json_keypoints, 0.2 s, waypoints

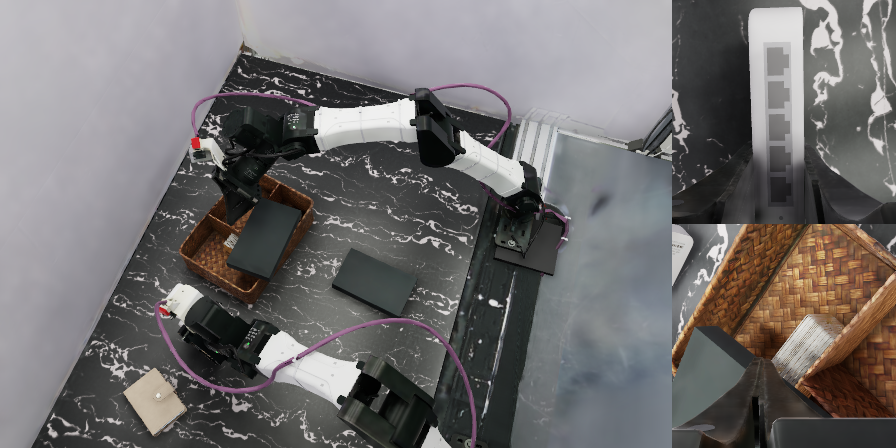R 570 -37 137, 50 65 -57, 39 -75 -53, 0. L 526 191 70, 68 -16 -71, -23 -97 0, 22. Camera 193 420 1166, 14 -44 -89, -95 -31 0
{"right": {"points": [510.2, -115.2, 205.5, 566.1, -29.1, 142.6, 573.9, -44.2, 132.0]}, "left": {"points": [444.0, 210.8, 156.0, 520.9, 170.6, 70.4, 530.8, 211.8, 70.4]}}

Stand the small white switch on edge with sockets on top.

{"right": {"points": [510.1, -115.2, 205.3, 566.2, -29.2, 142.5, 574.0, -44.3, 131.9]}, "left": {"points": [443.1, 211.3, 138.4, 521.5, 181.4, 52.1, 526.3, 201.2, 52.0]}}
